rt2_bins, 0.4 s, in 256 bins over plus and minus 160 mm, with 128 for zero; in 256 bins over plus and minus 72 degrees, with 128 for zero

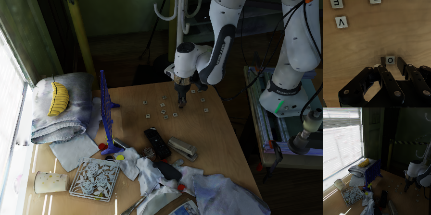R 438 -1 21, 0 -2 -100, -13 99 -2, 32. Camera 483 876 1020, 4 -65 -76, -100 -6 0

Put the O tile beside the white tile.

0 128 128 128 128 128 128 162
